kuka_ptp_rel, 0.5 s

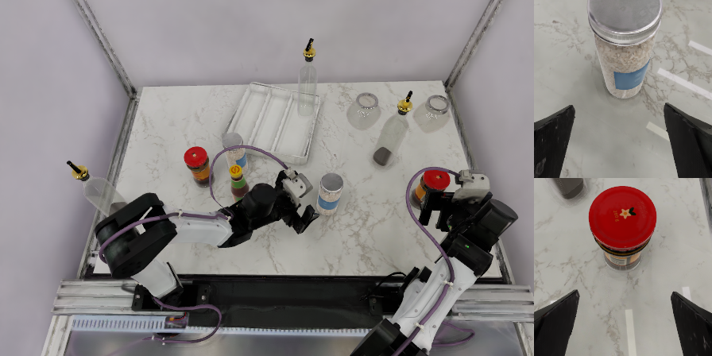R joints -44 31 24 -28 -33 -22, 209 -390 132, 87 -8 -48, -8 -100 3, 84. L joints -56 91 34 38 1 1, 236 -52 100, 50 -80 -33, -84 -54 0, 83. Camera -174 0 949, 49 6 -87, 2 -100 -5

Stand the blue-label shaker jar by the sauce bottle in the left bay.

R: PTP_REL {A1 -0.96, A2 4.89, A3 -0.80, A4 4.99, A5 -1.10, A6 -1.43}
R: GRIP(84.5)
L: PTP_REL {A1 -0.12, A2 0.63, A3 0.20, A4 0.53, A5 -0.09, A6 -0.13}
L: GRIP(84.4)
